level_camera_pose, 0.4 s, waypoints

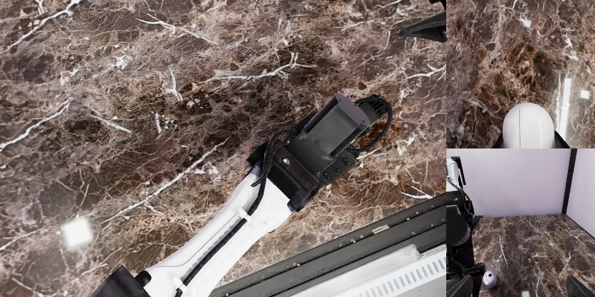R 227 492 293, -95 3 -30, -30 2 96, 84. L 193 683 149, 52 78 35, 59 -3 -81, 40. Camera 757, 0 98 19, 100 0 0
R557623323405503470470502596084 L548671287552578535559497419040

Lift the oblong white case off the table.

R557623323405503470470502595084 L545661286575556535533515407000
